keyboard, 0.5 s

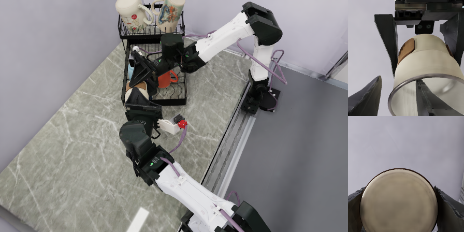R -133 576 437, -81 1 -58, 3 100 -1, 67. L -111 541 389, 13 3 99, 1 100 -3, 39. Camera 862, -1 86 51, 100 1 0

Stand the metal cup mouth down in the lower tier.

R> d13 f45 w55 i26 e10 l6 x41 L> d3 r14 s68 i2 q1 j2 z49
